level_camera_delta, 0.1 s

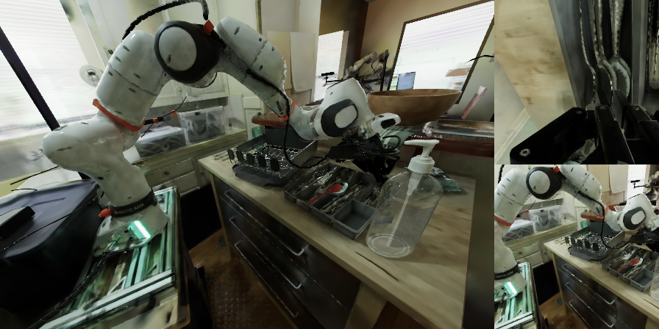R 415 318 454, 44 88 -17, -35 34 87, 10. Camera 383, -5 43 90, 99 11 0

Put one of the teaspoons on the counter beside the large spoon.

R500500500500500500501
